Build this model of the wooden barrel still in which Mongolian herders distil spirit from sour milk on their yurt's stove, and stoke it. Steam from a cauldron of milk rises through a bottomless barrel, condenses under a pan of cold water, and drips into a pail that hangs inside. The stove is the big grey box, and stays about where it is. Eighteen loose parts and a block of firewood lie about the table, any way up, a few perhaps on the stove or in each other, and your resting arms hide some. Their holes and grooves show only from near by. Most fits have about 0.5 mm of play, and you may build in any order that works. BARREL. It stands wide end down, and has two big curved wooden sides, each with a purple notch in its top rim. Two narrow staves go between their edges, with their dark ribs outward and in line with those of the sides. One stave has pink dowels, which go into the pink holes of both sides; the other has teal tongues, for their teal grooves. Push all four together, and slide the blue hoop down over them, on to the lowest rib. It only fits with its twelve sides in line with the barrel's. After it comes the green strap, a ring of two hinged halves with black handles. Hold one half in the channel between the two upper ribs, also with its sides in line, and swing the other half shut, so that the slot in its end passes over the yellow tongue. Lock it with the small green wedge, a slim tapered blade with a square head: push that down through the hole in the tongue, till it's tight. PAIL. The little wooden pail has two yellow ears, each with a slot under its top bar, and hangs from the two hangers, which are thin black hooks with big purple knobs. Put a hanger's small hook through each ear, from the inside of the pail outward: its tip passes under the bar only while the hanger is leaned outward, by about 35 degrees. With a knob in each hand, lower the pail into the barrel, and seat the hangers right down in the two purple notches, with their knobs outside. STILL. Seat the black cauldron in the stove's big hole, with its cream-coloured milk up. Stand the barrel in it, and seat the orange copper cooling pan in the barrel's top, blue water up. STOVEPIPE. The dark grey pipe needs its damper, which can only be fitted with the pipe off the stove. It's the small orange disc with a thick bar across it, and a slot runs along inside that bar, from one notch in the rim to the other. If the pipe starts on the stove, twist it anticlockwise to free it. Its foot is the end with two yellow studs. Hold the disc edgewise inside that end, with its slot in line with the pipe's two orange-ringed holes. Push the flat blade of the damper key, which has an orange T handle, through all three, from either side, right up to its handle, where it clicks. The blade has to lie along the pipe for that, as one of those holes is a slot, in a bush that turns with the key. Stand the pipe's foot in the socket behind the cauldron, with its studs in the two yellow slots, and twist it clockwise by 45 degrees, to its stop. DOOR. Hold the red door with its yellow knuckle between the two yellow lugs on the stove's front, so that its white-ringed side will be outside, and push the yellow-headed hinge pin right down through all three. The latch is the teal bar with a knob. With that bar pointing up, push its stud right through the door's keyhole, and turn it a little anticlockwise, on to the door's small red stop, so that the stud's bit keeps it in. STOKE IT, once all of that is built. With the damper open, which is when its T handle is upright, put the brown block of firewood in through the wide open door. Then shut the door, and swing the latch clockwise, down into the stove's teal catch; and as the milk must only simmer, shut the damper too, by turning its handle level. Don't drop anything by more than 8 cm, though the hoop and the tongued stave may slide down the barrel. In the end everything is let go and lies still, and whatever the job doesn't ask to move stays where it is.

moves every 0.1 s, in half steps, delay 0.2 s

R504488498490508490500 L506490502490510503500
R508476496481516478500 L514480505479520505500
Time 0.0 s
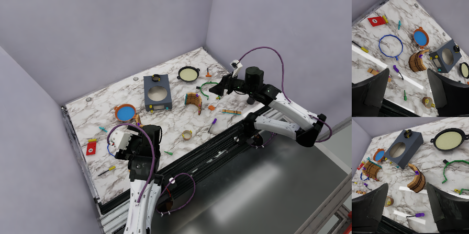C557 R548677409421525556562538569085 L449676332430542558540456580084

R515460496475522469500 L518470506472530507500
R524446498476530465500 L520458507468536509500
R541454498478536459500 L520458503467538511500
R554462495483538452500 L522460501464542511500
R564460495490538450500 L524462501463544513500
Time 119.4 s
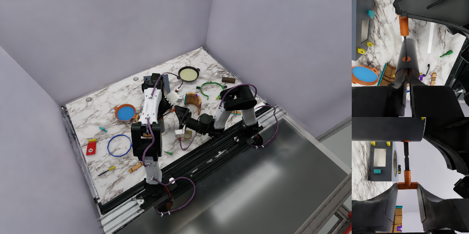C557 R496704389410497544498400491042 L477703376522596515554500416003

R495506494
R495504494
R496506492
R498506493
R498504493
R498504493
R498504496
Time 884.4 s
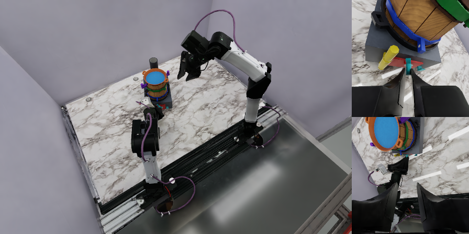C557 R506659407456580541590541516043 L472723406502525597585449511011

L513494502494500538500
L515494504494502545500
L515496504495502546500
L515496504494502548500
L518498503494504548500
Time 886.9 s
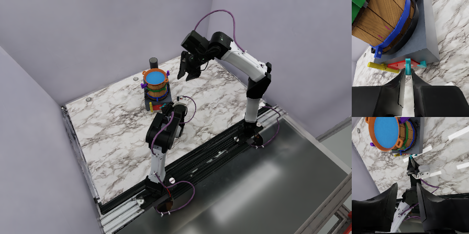C557 R506659407456580541590541516043 L480724407463522590576563515011

L507526500495508504500
L507526500494508501500
L507526500494508501500
L507526500496508499500
L507526500496508499500
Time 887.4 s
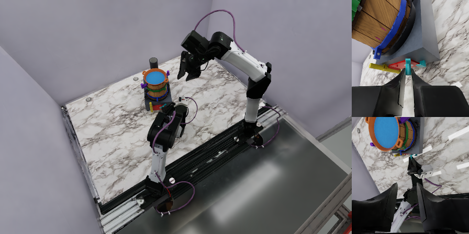C557 R506659407456580541590541516043 L480724407463521590573567514011

L507526500496508499500
L507526500494508498500
L507526500494508498500
L507524500494508498500
L507524500494508498500
L509524502494508498514
L510524500494508498508
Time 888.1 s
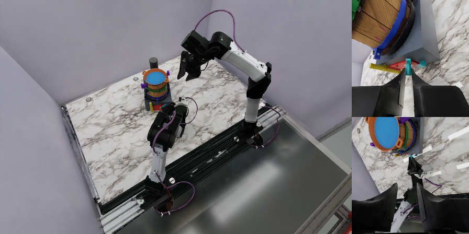C557 R506659407456580541590541516043 L480724407463521590572567514011

L506520499496506499505
hold
L494492498
L495492496
L497492498
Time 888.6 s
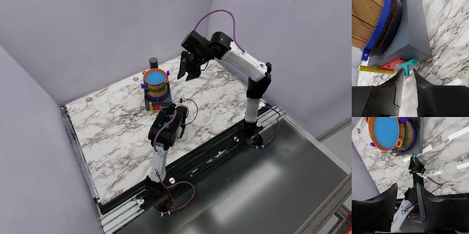C557 R506659407456580541590541516043 L482728408467525591573568507020

L498490489
L502488481
L503488472
L505484469
L511476466
L512474467
L511474468
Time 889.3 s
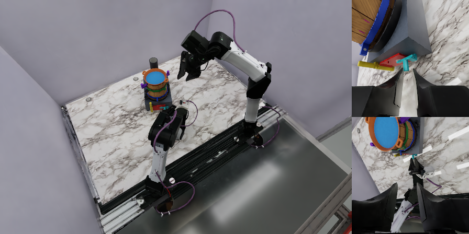C557 R506659407456580541590541516043 L482729405467525591573568507020

L506476472
L499478474504494501500
L497478473504494501500
L497478473504494501500
L498478476504494501500
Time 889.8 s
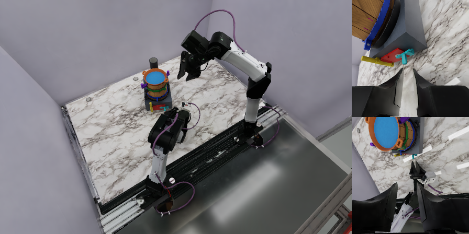C557 R506659407456580541590541516043 L485727401469525592574567506020

L496478482504492501500
L492480487504492501500
L491482488503492500500
L490484490502494501500
L491484488502494501500
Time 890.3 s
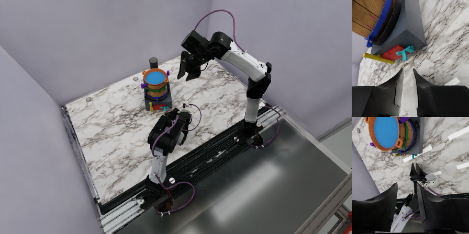C557 R506659407456580541590541516043 L486727398469525592574567507020

L491486488
L493490490
L495496494
L498502496
L500504497
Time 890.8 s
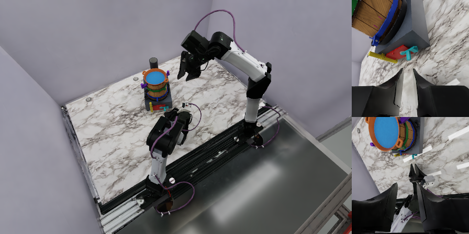C557 R506659407456580541590541516043 L485724398467523591574567510020

hold
hold
hold
hold
R495504514501492506482 L483486482496496495540
R491510528502482511482 L466470462490492490540
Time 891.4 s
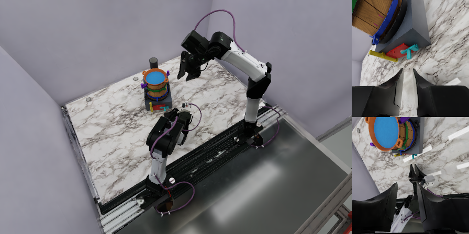C557 R506659407456580541590541516043 L485724397466524591573567510020

R487512538501474518486 L451456446486488485540
R486496532503478520500 L461464461490490487526
R477478528508474526500 L455482457484488485521
R471472526509470529500 L452504447475488487509
R475480531511466528500 L444498434470486483500
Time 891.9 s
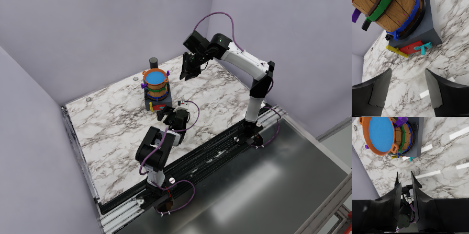C557 R507664413453580537588543520025 L480714391463526589578562514078

R480480527509474524500 L457494451478490486500
R479476529511472526500 L458494449478488483500
R474470525514468528500 L459498447474488481500
R475472531516466529500 L453486443474486478500
R479472539517466530500 L452462444480482473500
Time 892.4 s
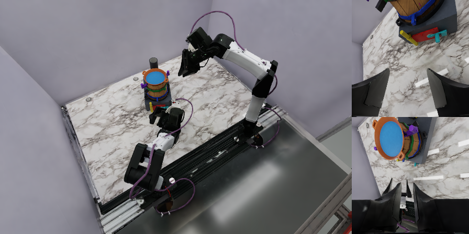C557 R504664419440573532580551533025 L472710381459538583582556515083

R476468539521462533500 L453454445483482470500
R475464531521464533500 L460466450480484473500
R475462531523462532500 L459474445477482471500
R473460533525460533500 L460474440477482468500
R476464529523464532500 L465476447480484470500
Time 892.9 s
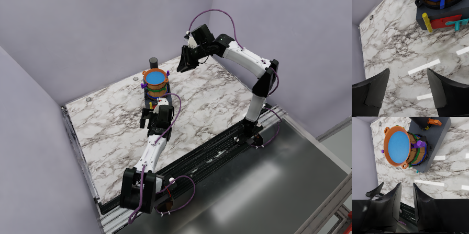C557 R502664427428564527568557547025 L461702370455550574587545522083

R475470534526464532500 L465468444484484468500
R472478534527462530500 L467464443486482465500
R474478528525466526500 L472470454488486469500
R472482534530466527500 L471464451489484467500
R473490537532466524500 L471464449489484464500
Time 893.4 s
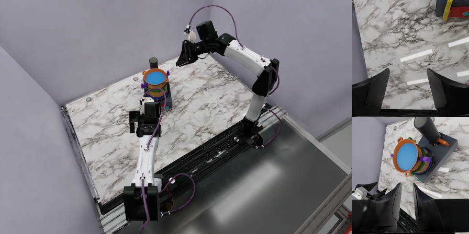C557 R500660434415549521550559564025 L452695360455563563589532532083

R476494529527470520500 L478470459491486468500
R477496535532470521500 L475464457493484465500
R477494535535470523500 L477466453493484462500
R480494527532474521500 L482470464494488468500
R479498535535472521500 L476466462497484468500
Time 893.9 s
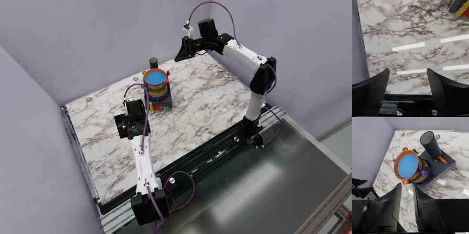C557 R498658441408537515534553578025 L444688350458573554588518545083

R478498536539470521500 L480470460496486462500
R481500528533474519500 L484476471497490468500
R482504534535474521500 L494482485497496478500
R482504534539472521500 L513498502498508486500
R480508540547468525500 L514500508497510490500
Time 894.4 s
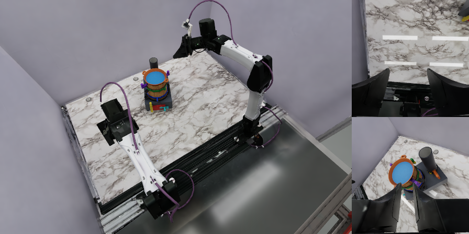C557 R495658448404525510520541589025 L436681341461580546580504560083

R481520546549468524500 L506496512499508494500
R481532546551468525500 L503494512499508494500
R483542542554468525500 L500494513500508497500
R485558534551472523500 L500494507
R489572529546474522500 L500496503
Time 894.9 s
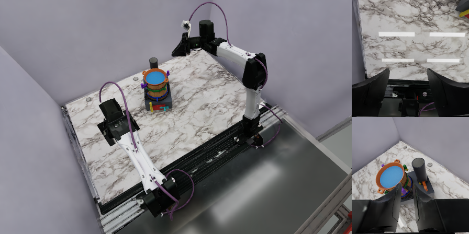C557 R493661456401513501504521598025 L438682341466582546581501558083

R490572520541478518500
R492574517534482515500
R496578512528486513500
R498584509524488511500
R499564504520490510500
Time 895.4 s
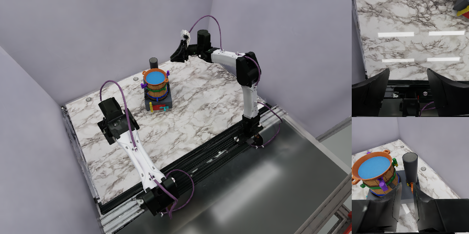C557 R491676462400505493493502600025 L438681342468582547583500556083

R501568506517490508500
R501572506517490508500
R502582507517492508500
R502578504511492506500
R503572502509494504500
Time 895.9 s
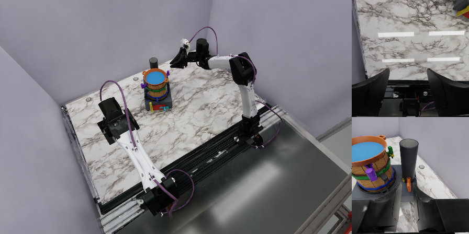C557 R490688463401502490489493599025 L438681342468582547583501556083

R504554501511494506500
R504544501512494507500
R506546499509494504500
R506544499508494503500
R507542498506494502500
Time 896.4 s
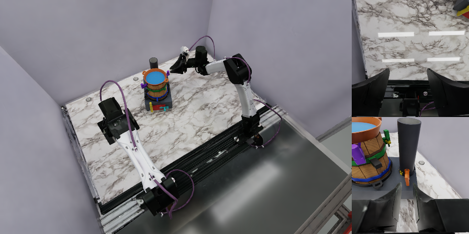C557 R489699464401501488488489599025 L438681342468582547583501556083

R507536498506494502500
R507536498504494501500
R507538498503494500500
R507540498
R507534498
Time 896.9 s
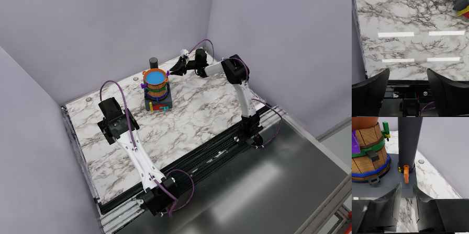C557 R489703465401500487488486598025 L438681342468582547583501556083

R507528498
R507520498
R507518498
R508518496
R508518496
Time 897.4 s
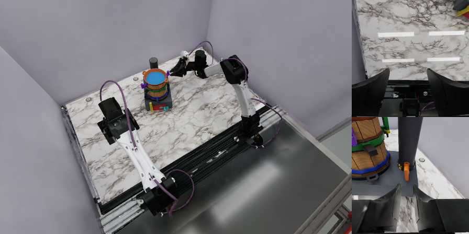C557 R489706465401500487487486598025 L438681342468582547583501556083

R507518498
R505514496
R501510496
R500502497
hold
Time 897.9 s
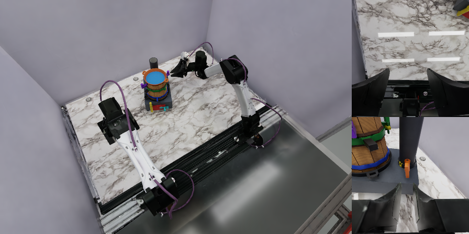C557 R490708465401500485486485598025 L438681342468582547583501556083

hold
R490498497
R481498496
R472498494
R471498499
R467494498
R462486497
R463482500
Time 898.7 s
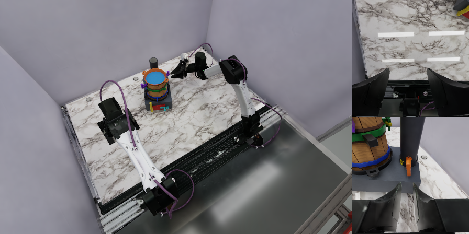C557 R490710464401501484485486598025 L438681342468582547583501556083

R463482503
R469484505
R475488504
R479490505
R482488504
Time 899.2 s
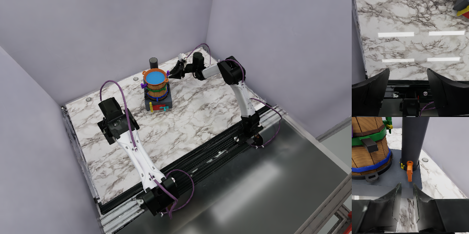C557 R486710463401500483484485598025 L438681342468582547583501556083

R482488504
R482488504
R483490502
R489494502
hold
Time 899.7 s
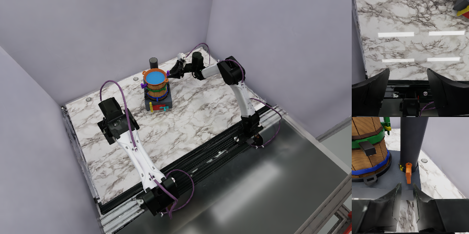C557 R485709463401500484485485598025 L438681342468582547583501556083

hold
hold
hold
hold
hold
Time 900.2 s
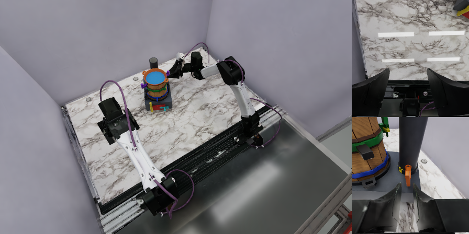C557 R483708463401500485485486598025 L438681342468582547583501556083

hold
R497498500
R493498500
R488498499
R485500496
R485502494
R482502491
R482504491
R482502494
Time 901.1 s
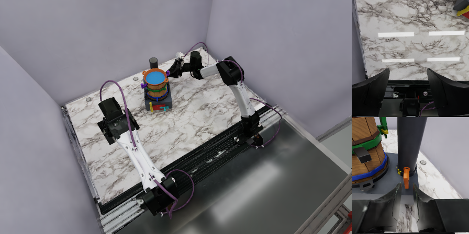C557 R482708464401500485486485598025 L438681342468582547583501556083

R486502495
R491502496
R495502496
R495504496
R495502496
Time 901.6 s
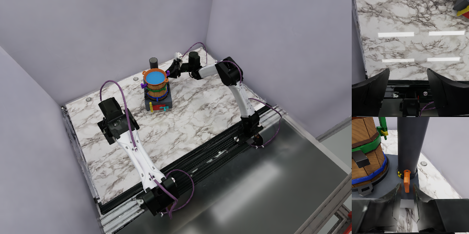C557 R480708463401500485485485598025 L438681342468582547583501556083

R497502498
hold
hold
hold
R502500501502500501481
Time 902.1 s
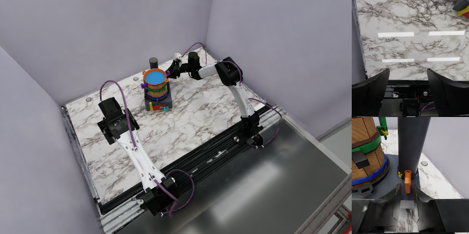C557 R479708463401500485485485598025 L438681342468582547583501556083

R502500501502500501481
R502500501502500501488
R502498501502500501495
R502498501502500501495
R502500501502500501495
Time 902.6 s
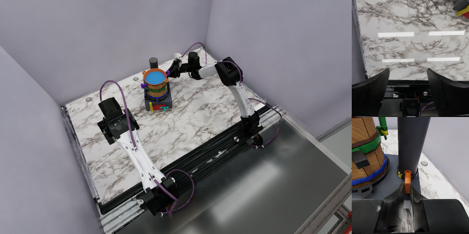C557 R479708463401500485485485598013 L438681342468582547583501556083

R502500501
hold
R501498498
R501500498
R501500498513502502490
R501500496525504503490
R500500493534506505490
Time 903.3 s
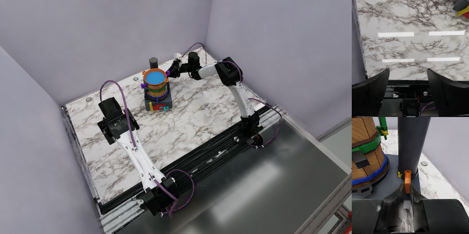C557 R479708463401500485485485598013 L438681342468582547583501556083

R500500490539508504490
R500498490542508504490
R500498490540508503490
R500500490539506501490
R502500491539506501490
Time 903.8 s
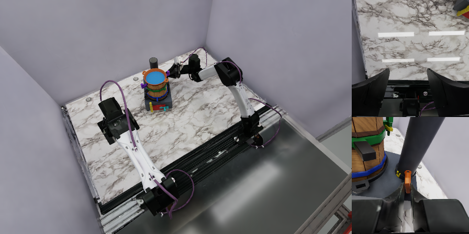C557 R479709463401498486488463592013 L438681342468582547583501556083

R502500491539506501490
R502500491540506500490
R502500491540506500490
R500500493538506499490
R500500493537506500490
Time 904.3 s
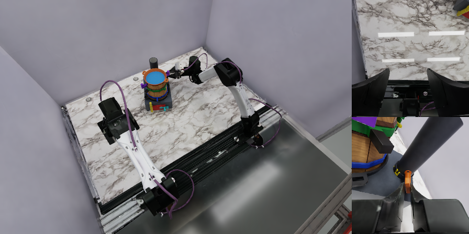C557 R479709462401498486490440579013 L438681342468582547583501556083

R500500493537506500490
R500500493539506501490
R502500491539506501490
R500500493539506501490
R500500493539506501490
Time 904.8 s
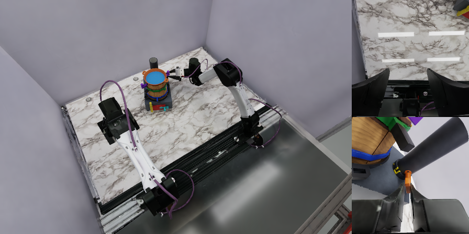C557 R479709462401498486493421561013 L438681342468582547583501556083

R500500493539506501490
R500500493542506501490
R502502494543506502490
R502502494543504502490
R502502494542504504490
